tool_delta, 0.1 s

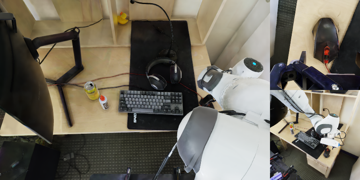R 407 842 350, 0 100 0, -97 0 -24, 89. Camera 936, 0 89 45, 100 0 0

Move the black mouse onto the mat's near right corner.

R500501514500500498500
